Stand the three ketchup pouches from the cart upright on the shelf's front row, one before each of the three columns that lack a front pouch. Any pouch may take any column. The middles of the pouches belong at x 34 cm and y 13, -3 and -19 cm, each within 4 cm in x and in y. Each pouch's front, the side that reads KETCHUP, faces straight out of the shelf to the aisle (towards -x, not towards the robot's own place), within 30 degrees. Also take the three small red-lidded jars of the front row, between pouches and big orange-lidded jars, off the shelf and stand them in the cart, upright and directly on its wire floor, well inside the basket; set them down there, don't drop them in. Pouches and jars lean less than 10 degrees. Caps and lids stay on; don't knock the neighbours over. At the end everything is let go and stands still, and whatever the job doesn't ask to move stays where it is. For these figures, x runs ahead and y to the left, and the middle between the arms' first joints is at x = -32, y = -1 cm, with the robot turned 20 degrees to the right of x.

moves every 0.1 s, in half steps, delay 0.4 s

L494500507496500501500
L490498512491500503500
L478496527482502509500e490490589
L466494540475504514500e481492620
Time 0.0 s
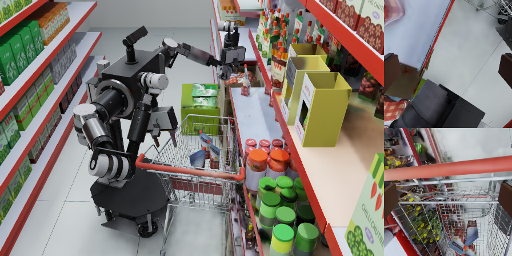C534 R471713538525597492409526533074e435699488 L559732746495600503410497457074e556729787

L460492560470502516500
L453492562462502518500
L457494557466502517500
L465496549471502515500e453532579
L476498532480502510500e466522551
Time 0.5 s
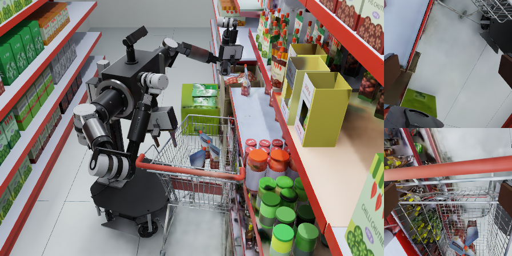C534 R471713538525597492409526533074e435699488 L552731753486598486410482461074e553729803

L486498520489500506500
L495498508
hold
hold
hold
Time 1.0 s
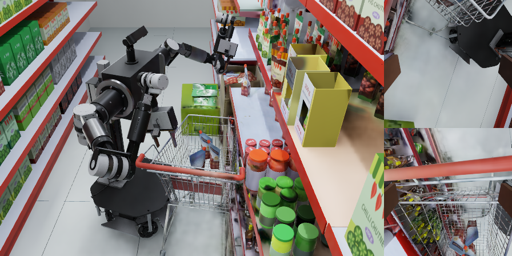C534 R471713538525597492409526533074e435699488 L543729765473588461413461470074e542737824

L499502503e496502506
L493506509497502503500e483504528
L485510518491502505500e463504556
L481510529488498507500e445500580
L478508534488498507500e430488594
L476504534489500506500e419468603
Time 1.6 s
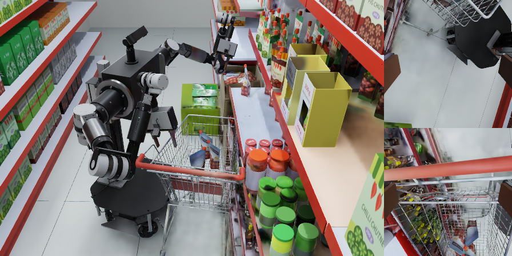C534 R471713538525597492409526533074e435699488 L542730766472587460413459472074e540738827

L477498530489500504500e411446604
L482490521489500500500e410422597
L489484511493500494500e416396583
L495482498497504491500e427376561
L502482482498508488500e446362537
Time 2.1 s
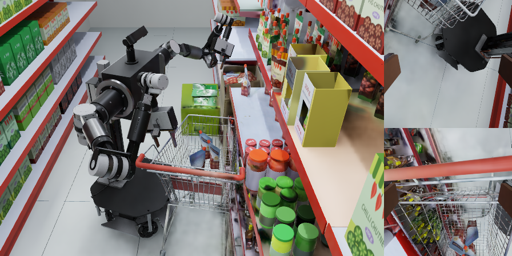C534 R471713538525597492409526533074e435699488 L536730773467580449415452478074e523732849

L506484466500512487500e466356513
L508492452501516487500e487356488
L510504441504518488500e505366468
L509506437504518488500e517382455
L504516437504520492500e527404447
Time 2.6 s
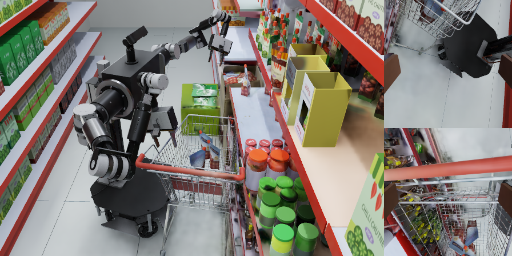C534 R471713538525597492409526533074e435699488 L535725771472578444410458487074e505702866

L501518444502518495500e528428449
L500518460502512495500e522452462
L500510477501508497500e513474478
L499504492e505490492
hold
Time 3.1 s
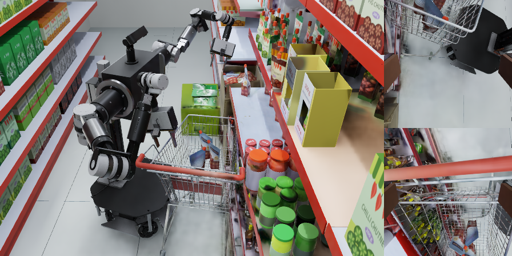C534 R471713538525597492409526533074e435699488 L537726754471582450405469503074e506670858

hold
hold
hold
R506500504498498501500 L500500489501502497500
R510502509 L499502481501504497500
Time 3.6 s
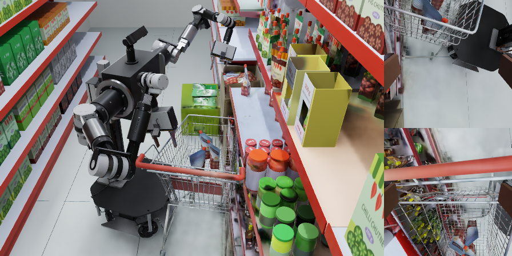C534 R471713538525597492409526533074e435699488 L537728750470583452405470507074e510663852

R522502519496492501500e510484509 L499508462504512494500
R533502526493486503500e521480518 L500510442505518492500
R544504537489484504500 L499514422509522490500e551448408
R554506548489480504500 L500516404512526487500e562450385
R564506557488476507500 L498520392512532485500
R572508563484474508500 L498520386512534485500
R576508566483472506500 L494524387513532484500
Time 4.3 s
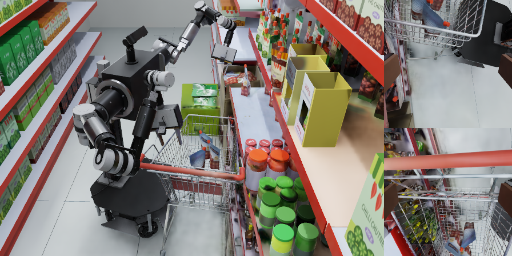C534 R477713543524597490407525525074e440696492 L537729738471586458405476517074e515654839

R576506566483472506500 L490528386513532484500e544488354
R576508566483472506495 L482534387512532485500e539504358
R576508566485472506495 L473542386512532485500
R573506565484474508500 L463548394512530485490
R574506566483474506500 L453554398510530486490e498512358
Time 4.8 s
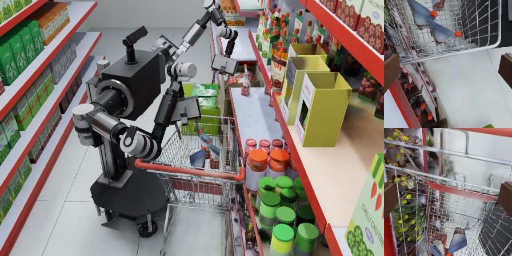C534 R497715559521596481402521498074e458693510 L537734708474594476411487543074e528641801

R576508566483472506500 L445558405510528488489e491520362
R575508564484472508500 L440564407510526488491
R578510561485476506500 L441576415510524488490
R582516555485478506500 L440584424509522490492
R586524543489482504495 L445596439505518492493
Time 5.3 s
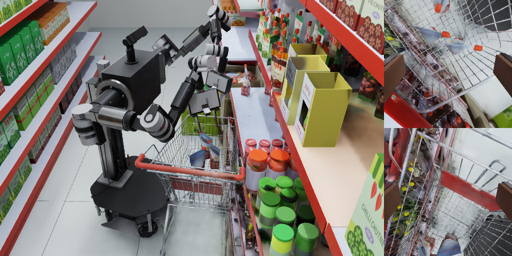C534 R518717577522594472406512469070e469686531 L528746678484598492426493567064e531643762

R591532532491486503495 L450608450504514494495
R585536517493490503500 L458612467505508496500
R580536509496494501500 L466614476503504497500
R564532500 L474596488e507566455
R548528497 L480580497e517564472
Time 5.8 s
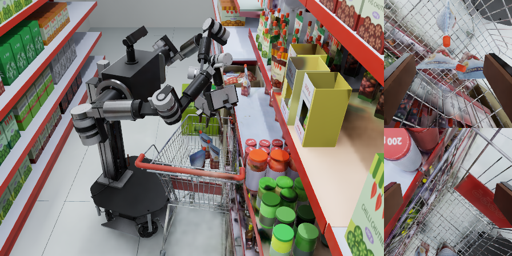C534 R542722590524591465415502448067e476682554 L512769657493600501440495580050e524652728

R532518499 L484554497
R517510500 L492530501
R508504499 L498514501
Le511514502
Le510512505
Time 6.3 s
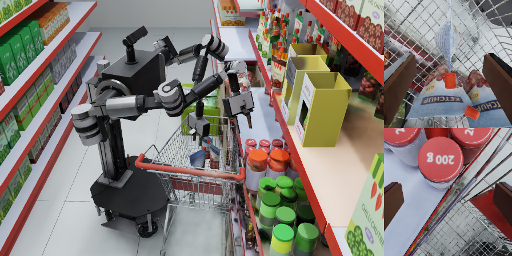C534 R561731591524590463417500445066e478683568 L505795652495600503443495582049e523667714

hold
hold
hold
Re493472503
Re483444506
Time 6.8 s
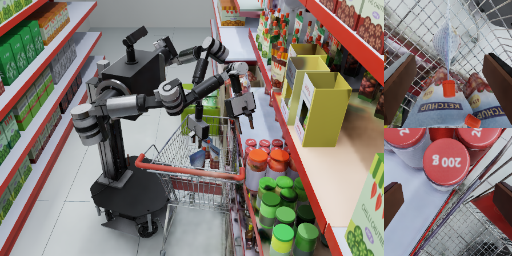C534 R562732591524590463417500445066e477681571 L504798652495600503443495582049e524670713

R500496496e480438516
R504494492e477434524
R511480489498504494500e472428534
R519466489498504490500e468424546
R525460493499504485500e465424554
R526458497499504485500e469436550
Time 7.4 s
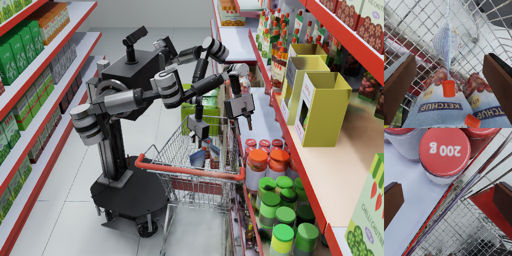C534 R560735593521591465418497443066e475675572 L504798652495600503442495582049e524670713

R520468497500504489500
R514476497499502492500
R515478499500502494500e478454538
R514478497502502493500e478456538
R507484491
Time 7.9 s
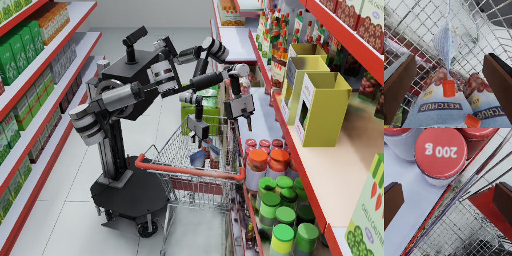C534 R560735592521591464417497444066e472667577 L504798652495600503442495582049e524670713

R504488492
R505490496
R505490496
R504494499
R502496499
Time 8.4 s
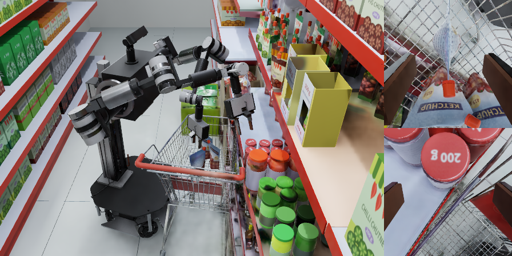C534 R562733592524590464417499444066e470662580 L504798652495600503442495582049e524670713

hold
hold
hold
hold
R503508497 L503512501
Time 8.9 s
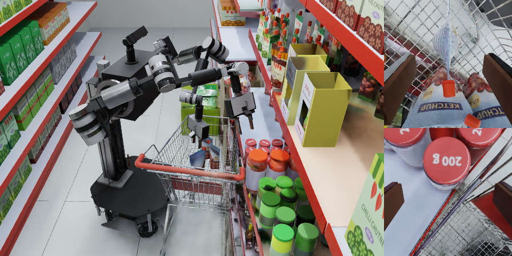C534 R562732591524590464417500445066e469661581 L504798652495600503442495582049e524670713

R506518493 L503524501
R512540485 L506550504500502500495
R517556477 L509572507500502500495e526566495
R515558477 L503574509502502499492e529574498
R515558477 L498574507501500502493
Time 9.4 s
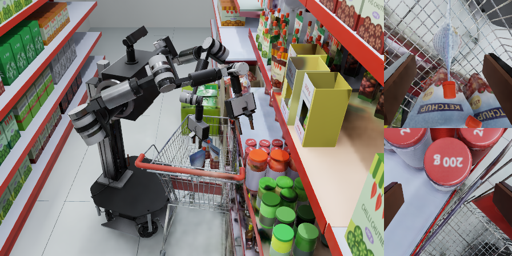C534 R563733591525590464417500445066e470662581 L504800652495600503442495582049e524672712

R510544481e514534480 L500552504501500502494
R505528490e511526483 L500532504
R502514499501500502474 L501516502500500500462e513526506
R500502500500500500474 L500504500500500500463e512516510
R500500500500500500488 L497502499500500500487
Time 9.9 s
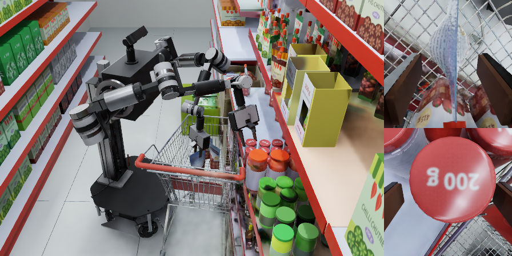C534 R567747585525590463417500445066e473669578 L506817653495600503443495582040e528686711

R499500498500500500488
R500500500500500500488
hold
hold
hold
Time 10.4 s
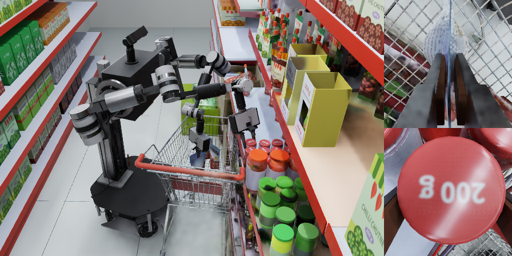C534 R567749584524590463417500445053e474672576 L506821654495600504443494582005e530690711

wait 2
R500488500 L500486500
R500476500 L499474498
R499456503 L500444494e515482524
R497440503 L498418494e518470532
R481456511501492497490 L502392493498496501497
R465476520501488497490 L509370495497492499497
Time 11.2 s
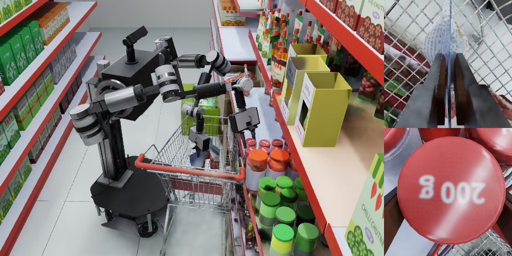C534 R567747584524590463417500445053e474671576 L506819654495600504443494582005e530688712

R441486524502482499490e471444438 L521364499495486498497
R422498537501474497490e462440427 L529364504494482496497
R410504544501470497490 L540370509496478495497
R400510548501466497490 L545376513494474496497e501434561
R407532543502464495490 L551380515492472495497e498436565
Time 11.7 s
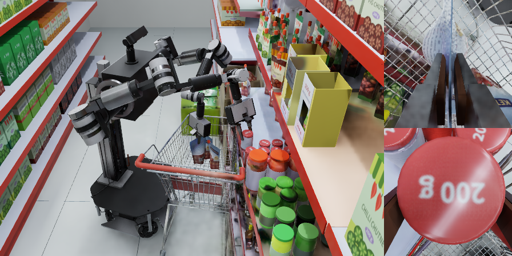C534 R561738588527590466421501439053e469660572 L507791653495600503439495579005e532674720

R415556540503464497490 L551382517493470494497
R433584533501466497490 L551380517493470494497
R452606526501466497490 L551380517493472494497
R464622518500468500490e534552481 L555388505493468494497
R475630514499472498490e542568487 L560394495492466495497
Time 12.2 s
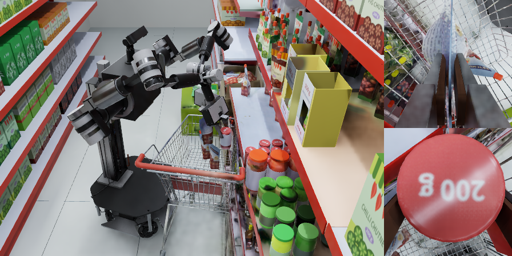C534 R536744601539589479445505417053e459647556 L518756657500600497422502562005e531654737

R481634513502476499490 L564414470491464493497
R483634513502478499490 L567436445491460493497
R490636512502480499490 L567462428493460492497
R494636513500482500490 L568482413493462492497
R496632512500486500490e540622494 L575498421494470496497
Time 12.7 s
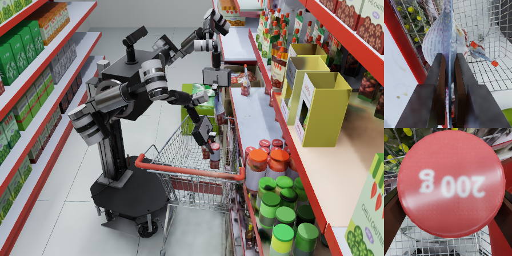C534 R526776608546588493473507404053e465658552 L534725658507599492407510535004e526642745

R500630513500486500490e530632484 L585508430495476498497
R500610511501490502490 L583518448497486497497
R498586507501494502490 L577524465
R500556506500494500490 L552516479
R499534503e499552479 L529514487
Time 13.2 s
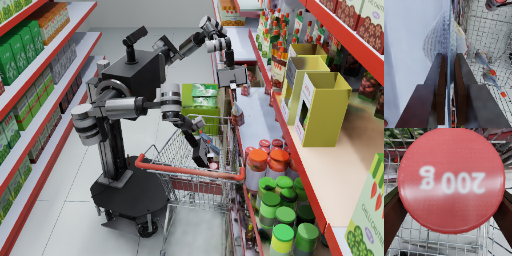C534 R525812611548588502490508401052e476684553 L555718638517598489401517500005e519648726

R500514500e497536475 L515506494
R498504501 L501504497
hold
hold
R501512502 L502510499
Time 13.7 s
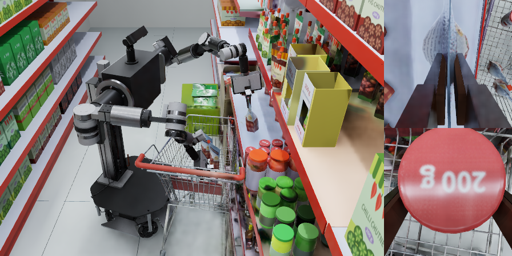C534 R525829612548588505496508400052e479702551 L570721630518598489402518496005e518664711

R501524504 L504520500
R501534504 L505528502
R501542504e495556487 L504536500
R501532502e493552481 L503526501
R499520503 L503516501
R501508502502500499514 L503508501500498500540
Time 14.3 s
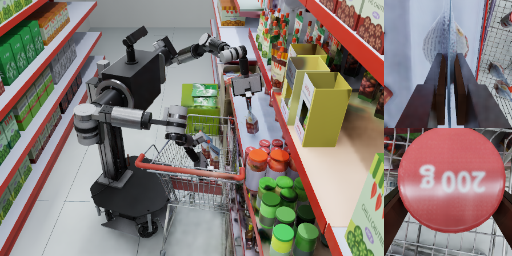C534 R525833613548588505496508400052e478707550 L571725630518598489402518496005e519665711

R500502500500500500514 L500502500500498500540
R499500498500500500505 L500500500500500500540
L500500500500500500531
L500500500500500500515
hold
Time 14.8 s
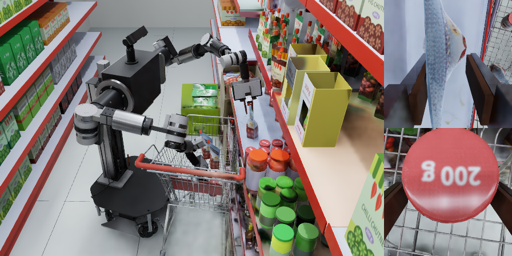C534 R526839613548588505496508400063e478715549 L571730630518598489402518495034e521666713

hold
hold
hold
hold
hold
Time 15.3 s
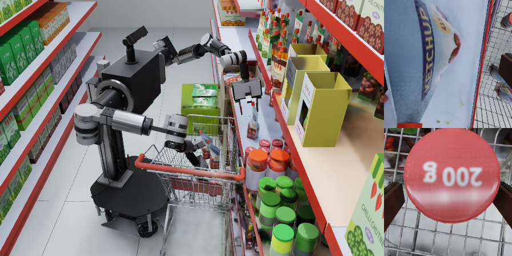C534 R526839613548588505496508400065e478714548 L571730630518598489402518495074e520666712

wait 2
R496488500 L498488501
R493476498 L498476501
R490446495 L496452500
R485420495 L493432498
R491390493500506500500e490424472 L478446504
R498366488498512501500e483410472 L461468510
R501356487500514500500 L438482527
R504352488500514500500 L413496537
R508350486498516501500 L417512546500494500500
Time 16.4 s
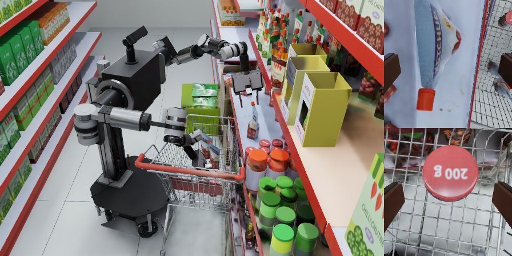C534 R522824612548588505495508400065e477703546 L570719631518598489402518495074e517664711

R510350488498518501500 L423528550500490500500
R517354487500522500500 L440556556502480499491
R522358485500526500500 L458580560503472501491
R528362483498530501500 L464594563503468501489
R532366484499534503500e471432532 L467602566502466499491
